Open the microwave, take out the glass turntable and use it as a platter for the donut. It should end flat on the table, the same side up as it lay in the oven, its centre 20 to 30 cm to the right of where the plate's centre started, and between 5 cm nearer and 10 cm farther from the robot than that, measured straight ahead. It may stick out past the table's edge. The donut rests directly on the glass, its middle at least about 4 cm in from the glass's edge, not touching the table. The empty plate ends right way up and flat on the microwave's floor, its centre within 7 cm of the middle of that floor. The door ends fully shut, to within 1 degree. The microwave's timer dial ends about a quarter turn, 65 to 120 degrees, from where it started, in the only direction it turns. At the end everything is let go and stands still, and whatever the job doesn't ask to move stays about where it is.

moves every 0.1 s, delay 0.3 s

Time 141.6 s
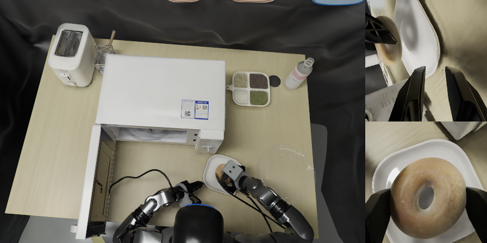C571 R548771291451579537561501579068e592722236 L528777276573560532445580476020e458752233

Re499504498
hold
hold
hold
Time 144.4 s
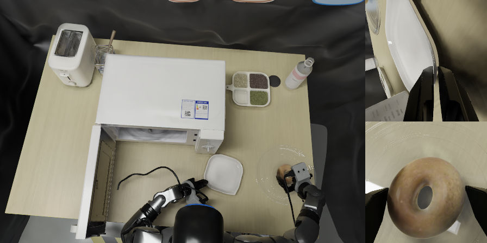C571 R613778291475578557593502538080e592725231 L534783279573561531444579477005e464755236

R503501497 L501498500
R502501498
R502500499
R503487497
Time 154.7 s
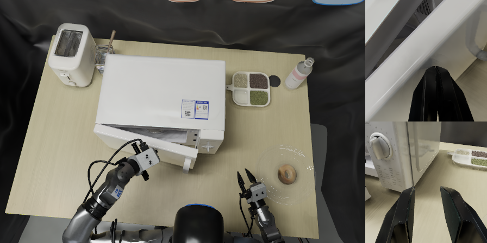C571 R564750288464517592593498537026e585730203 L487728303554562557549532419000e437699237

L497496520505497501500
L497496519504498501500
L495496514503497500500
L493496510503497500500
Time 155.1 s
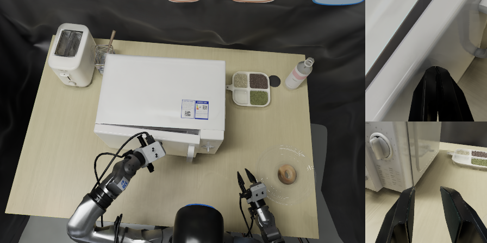C571 R564750288464517592593498537026e585730203 L491728309553560560547537420000e439697243

L492495508503496499500
L492495507502496499500
L492495507502496499500
L492495507502496499500
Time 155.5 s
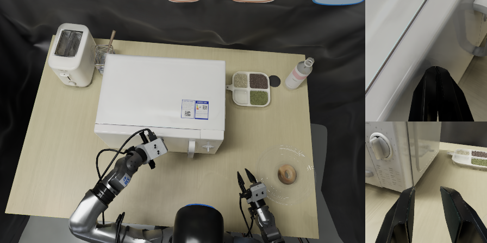C571 R564750288464517592593498537026e585730203 L492728312553560560546539420000e440697246

L493495507502497499500
L494495507503497500500
L494495507503497500500
L494495507503496500500
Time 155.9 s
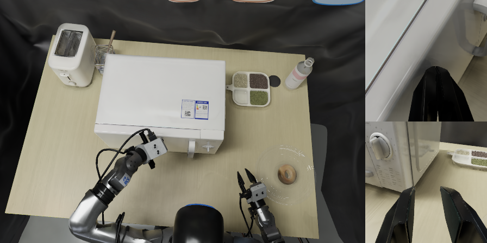C571 R564750288464517592593498537026e585730203 L491728312554560559546538420000e440697246

L494496506503497500500
L494496506503497500500
L494495507503497500500
L494495507503496501500
L494496506503496501500
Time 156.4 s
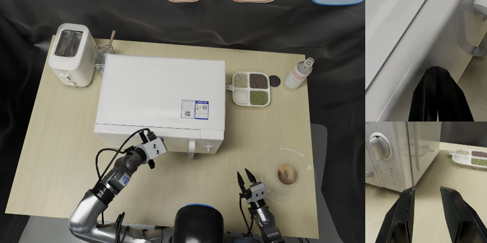C571 R564750288464517592593498537026e585730203 L491728312554560559546538420000e440697246

L494495506503496501500
L494495506503497500500
L494495506503497500500
L495495507503497500500
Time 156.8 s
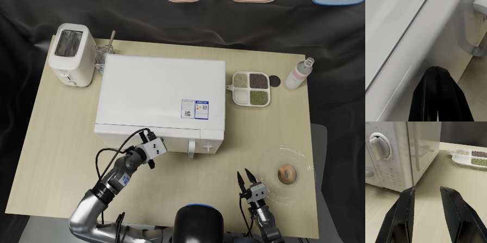C571 R564750288464517592593498537026e585730203 L491728312554560559546538420000e440697245

R485498505495503499500 L483496496502493496500
R470495510491507499500 L471496486501490492500
R458494512488509498500 L466497476499490489500
R457496511487510497500 L477502466496496488500
R456500508485510497500 L479503465495496488500
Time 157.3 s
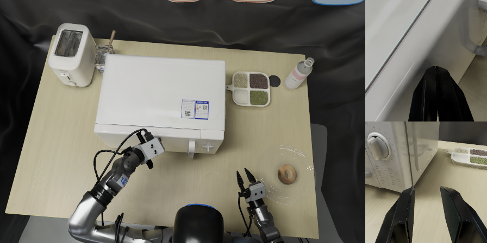C571 R561750289467519592594499534026e585731205 L486727312551557564553538424000e439698242

R456501506484509497500 L479503466495496488500
R456503505483508496500 L491503477496499493500
R457504505484507494500 L502503487497503497500
R473507501488504494500 L509504493498505499500
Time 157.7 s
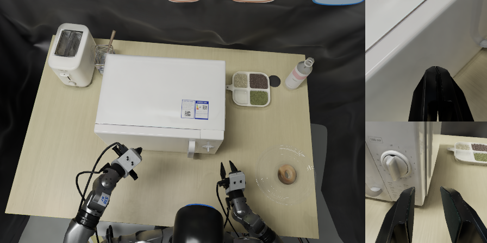C571 R547745295481530594598501520026e580741219 L472726303549550571568529433000e435703226

R490508498493501494500 L507504495498504499500
R499506498497499496500 L506504495497503499500
R496501499 L506504495497503500500
R496500500 L504503496498502500500
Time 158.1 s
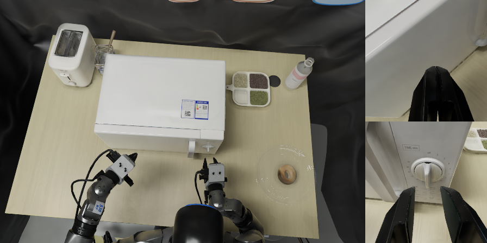C571 R535745297491543590599500510026e565749237 L469725299550549572571526434000e435705220

R496499500 L503502498
R497499500 L501501499
R498500500
hold
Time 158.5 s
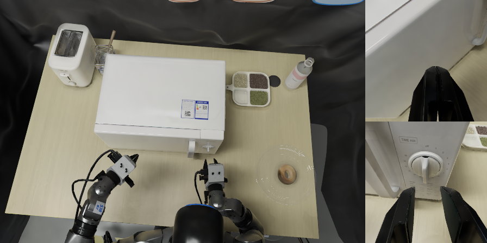C571 R535746297491545589599498511026e565749237 L470726299551550570569525432000e435705220

hold
hold
hold
R500503507
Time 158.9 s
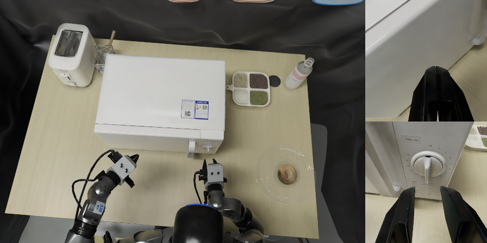C571 R534746296490545589599498512026e565749238 L471726298551550570569525432000e435705220

R499506514
R500508519
R502510519
R502510519
R502509520
R502505514
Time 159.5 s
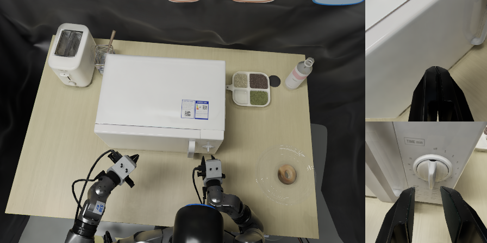C571 R533748301489546588599499513026e565749239 L471726298551550570569524432000e435705220

R502502507
R502499502
R502498501
R502498501501501500474
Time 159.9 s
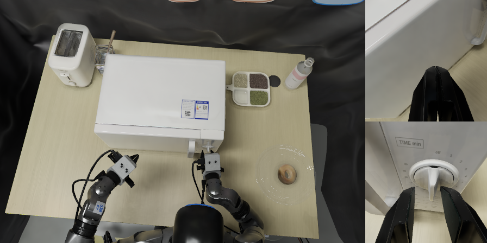C571 R533751306490546588599498513026e565748241 L471726298551550570569524432000e435705220

R502498501501501500474
R499498501501500501487
R498498501501500501490
R498498501501500501490
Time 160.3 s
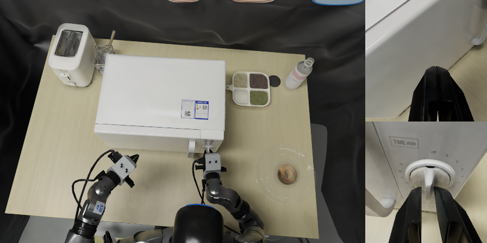C571 R534751306492546588599497511011e565748241 L471726298551550570569524432000e435705220

R498498501501500501490
R497498500499500514490
R497498500497500527490
R497498501495499537490
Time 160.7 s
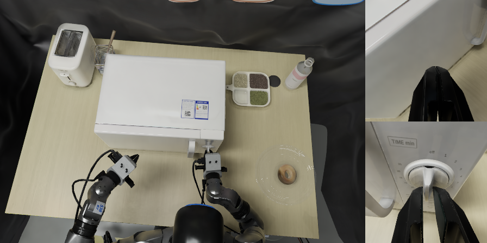C571 R534751306492546589599497511010e565748241 L471726298551550570569524432000e435705220

R497498501494499539490
R497498501495498539491e495506481
R497498501495497539491e493506482
R498498501495496538491
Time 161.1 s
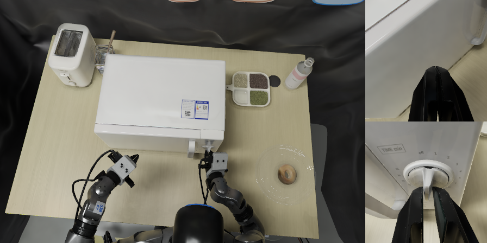C571 R534753306479545587596526510010e565749236 L471726298551550570569524432000e435705220

R498498501495495538491
R497498501496495539491
R497498500496495539491
R498498500497494539491
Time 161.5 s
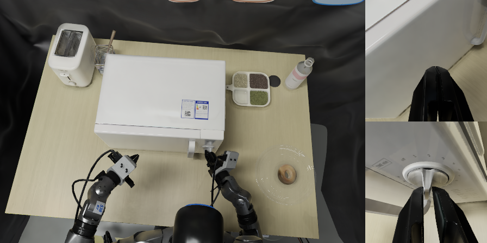C571 R533754306457536582574566510009e564751230 L471726298551550570569524432000e435705220

R498498500497493539492
R498498500498492538492
R498498500498492538492e490502510
R498499500499494525492e490502508
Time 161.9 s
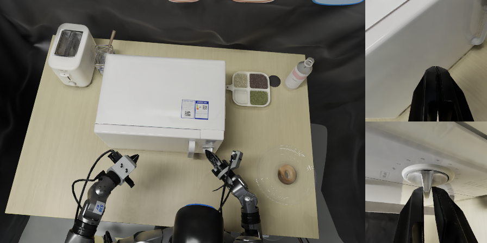C571 R532756306439515578536593510009e564751227 L471726298551550570569524432000e435705220

R499500500499497512492
R498500500499498502518
R498500500499499501518
R497499500499500501513
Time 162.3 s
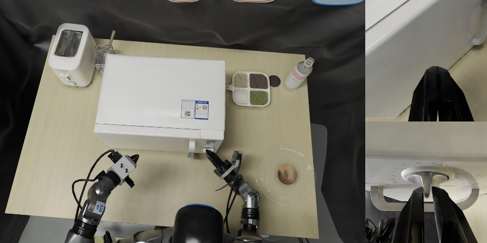C571 R531756306432491573499599510008e562752229 L471726298551550570569524432000e435705220

R498498500
R499498500
hold
hold
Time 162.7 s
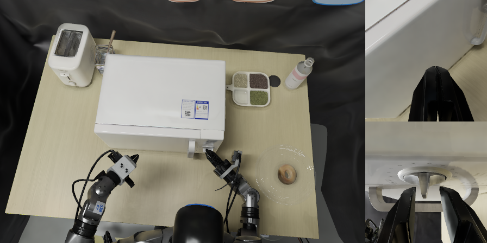C571 R530757307431492572498600509025e562752230 L471726298551550570569524432000e435705220

hold
hold
hold
hold
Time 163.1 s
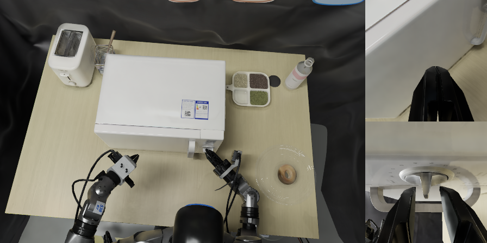C571 R530756307432491572497600509025e562752229 L471726298551550570569524432000e435705220

R508501490
R516502481
R523501474506500493500
R524499473513501487500
R525501472518502480500e507496474
R525502472520502477500e505494473
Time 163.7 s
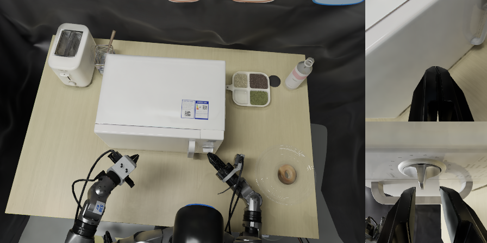C571 R533757302432492573498600509025e564752225 L471726298551550570569524432000e435705220

R518502483514502483500
R510502493506501491500
R505501500502501497500
R504502500
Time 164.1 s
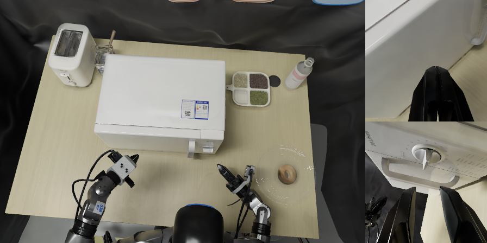C571 R542756293431491571517594528025e567750217 L471726298551550570569524432000e435705220

R503503500
R504503501
R503502500
R502502500
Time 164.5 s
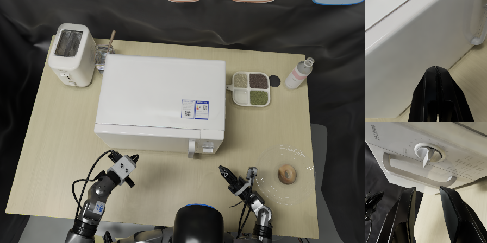C571 R543756292430491571521592532025e567749215 L471726298551550570569524432000e435705220

hold
hold
hold
hold
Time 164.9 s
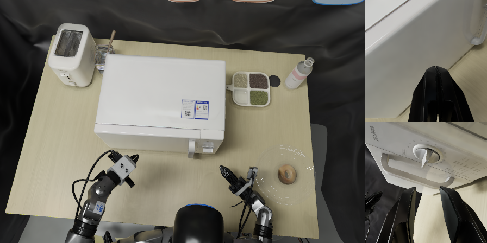C571 R544756293430492571522592532025e568749215 L471726298551550570569524432000e435705220

hold
hold
hold
hold
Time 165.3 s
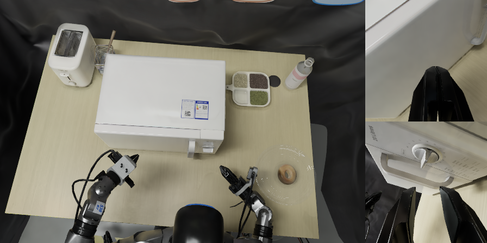C571 R544757293431492572523592532025e568749215 L471726298551550570569524432000e435705220

hold
hold
hold
hold
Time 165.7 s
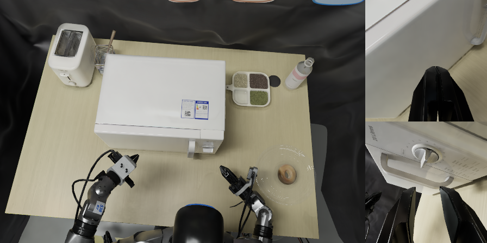C571 R544757293431492572523592532025e568749215 L471726298551550570569524432000e435705220

hold
hold
hold
hold
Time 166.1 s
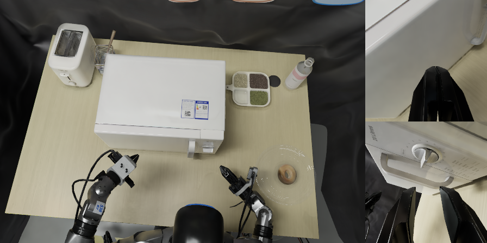C571 R544757292431492572523592532025e568749215 L471726298551550570569524432000e435705220

done
